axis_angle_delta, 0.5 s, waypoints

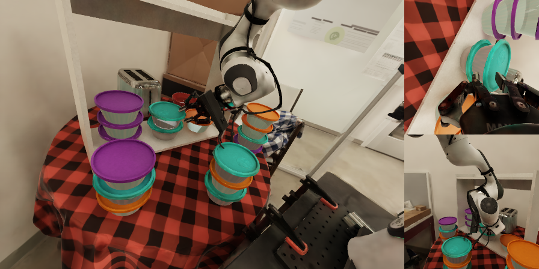R 649 43 162, 61 42 -67, 55 39 74, 41. Camera 178 415 494, 57 -61 -56, -59 -77 24

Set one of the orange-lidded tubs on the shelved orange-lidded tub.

position: -1.6 -0.9 1.3; rotation: -0.25 0.60 0.76 0.3; gripper: 4.4
